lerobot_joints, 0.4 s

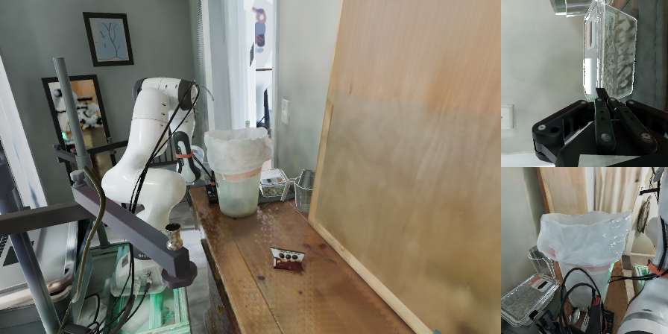R joints 63 29 3 -127 -96 96 65, 450 380 73, 95 -30 -7, -7 2 -100, 1. Camera 77 -878 635, 26 89 -37, 96 -28 0
{"j1.pos": 63.3, "j2.pos": 28.7, "j3.pos": 2.9, "j4.pos": -126.9, "j5.pos": -95.6, "j6.pos": 96.1, "j7.pos": 65.4, "grip.pos": 1}

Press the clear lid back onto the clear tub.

{"j1.pos": 63.1, "j2.pos": 28.0, "j3.pos": 2.8, "j4.pos": -127.1, "j5.pos": -95.5, "j6.pos": 97.0, "j7.pos": 65.1, "grip.pos": 27}
